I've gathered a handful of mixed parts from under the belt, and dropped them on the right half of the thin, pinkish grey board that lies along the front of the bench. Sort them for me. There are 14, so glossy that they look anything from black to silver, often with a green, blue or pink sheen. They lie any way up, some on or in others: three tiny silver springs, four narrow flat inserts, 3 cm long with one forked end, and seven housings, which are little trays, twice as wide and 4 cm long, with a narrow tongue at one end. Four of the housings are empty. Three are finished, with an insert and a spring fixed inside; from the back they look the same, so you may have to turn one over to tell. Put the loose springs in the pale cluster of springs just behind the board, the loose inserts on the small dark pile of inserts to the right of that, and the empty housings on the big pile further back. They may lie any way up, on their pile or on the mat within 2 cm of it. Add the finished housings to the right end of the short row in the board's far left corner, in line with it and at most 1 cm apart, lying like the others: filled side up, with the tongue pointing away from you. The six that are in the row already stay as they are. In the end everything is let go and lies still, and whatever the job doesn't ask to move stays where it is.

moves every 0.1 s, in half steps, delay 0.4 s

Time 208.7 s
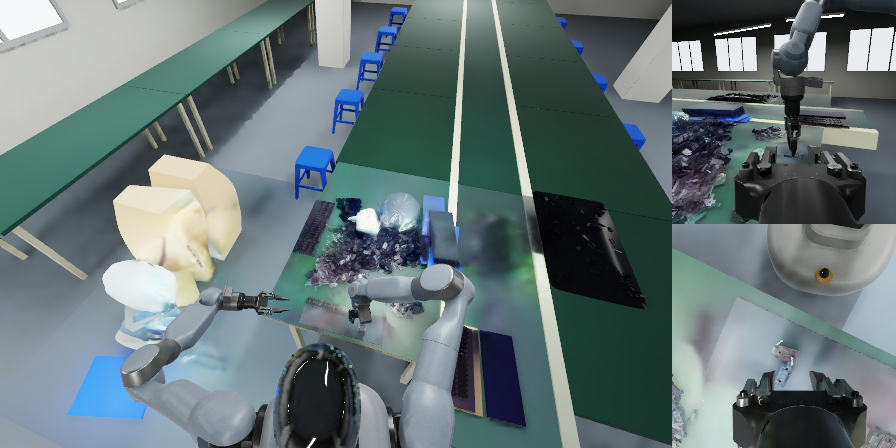C550 R520818367499600499402499482046e576678339 L446775370599515501501500400043e361720292

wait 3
R503502488500498500494
R506506475500496500494
R507508474498498499488
R507508481498500499488
R505510489498500499488
R504514493498500499488
R504512498500500500488
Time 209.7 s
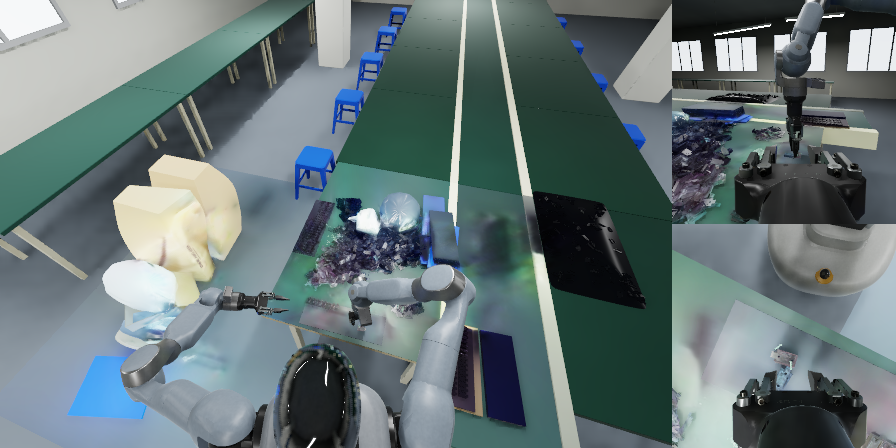C550 R520819365499600499402499481040e577679339 L446775370599515501501500400043e361720292

R503508499501500498488
R503504495498500499489
R503502495498500499492
R504502498500500500495
R504502498
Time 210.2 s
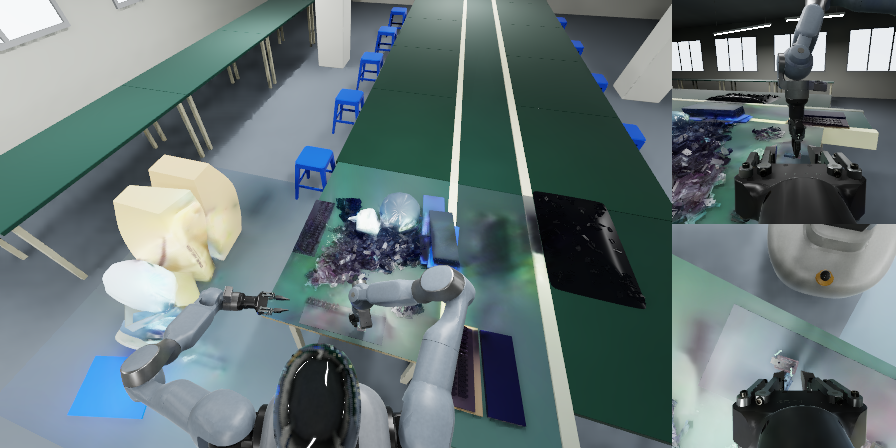C550 R520821364499600499402499481020e577680340 L446775370599515501501500400043e361720292

R504500498
hold
hold
hold
R500500500500500500495
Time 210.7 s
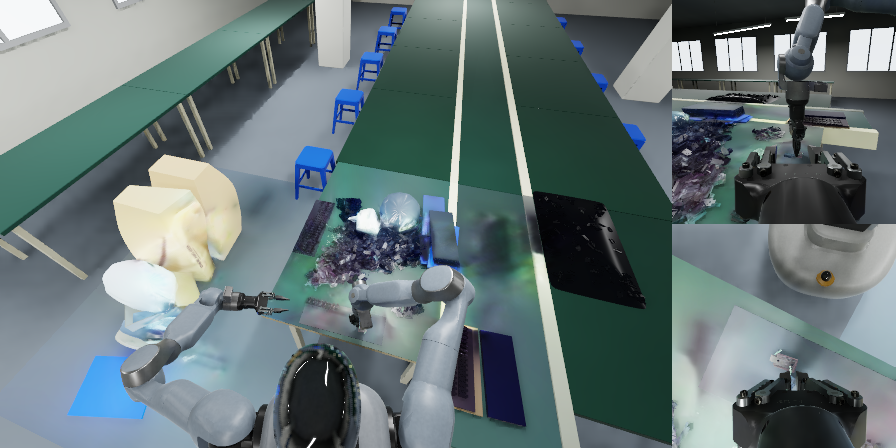C550 R521821363499600499402499481007e577680340 L446775370599515501501500400043e361720292

R500500500500500500495
hold
hold
hold
hold
hold
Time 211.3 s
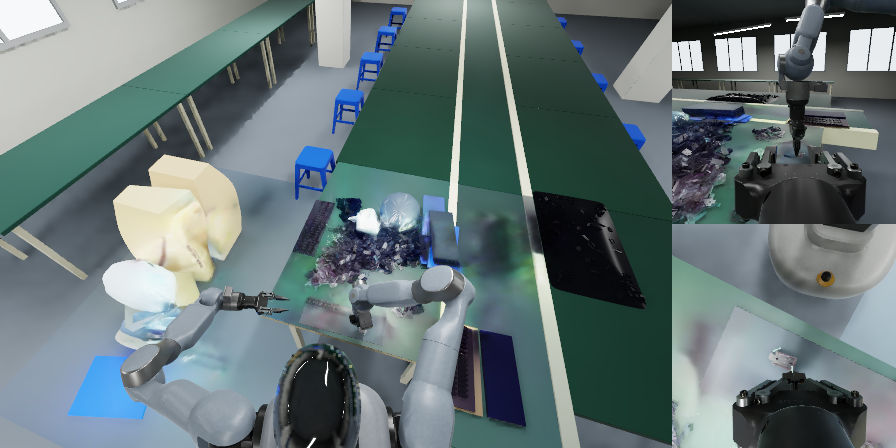C550 R521821363499600499402499481001e577679339 L446775370599515501501500400043e361720292

hold
R499486502
R501472503
R506472532517500496500
R508482558531500496500
R516494591551500494500
R528502620566500490500e507532504
R526508602559500490500e499548509
R517512582548502495500
